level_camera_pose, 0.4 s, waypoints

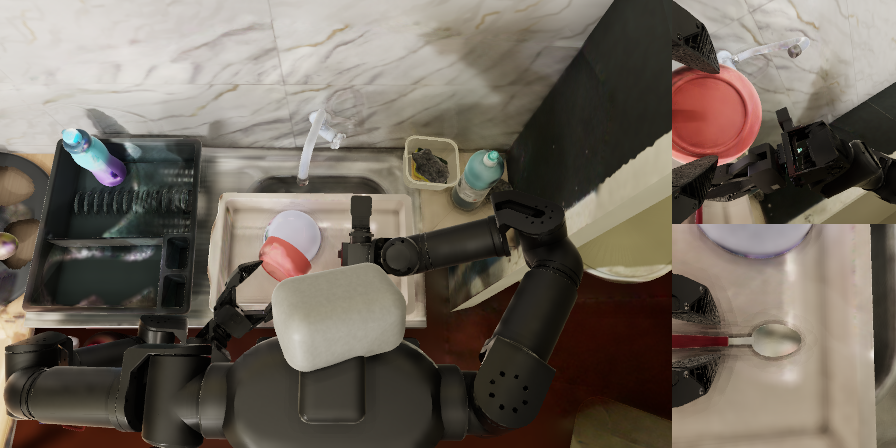R 42 1191 307, 0 97 25, 100 0 -3, 29. L -143 1049 229, 71 -17 68, 65 53 -54, 80. Camera 1215, -1 95 31, 100 1 0
R510798327500597525600500497029 L464762307571483568565553446080

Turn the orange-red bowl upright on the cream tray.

R508780323478595520598522501031 L464762307571482568566553446068
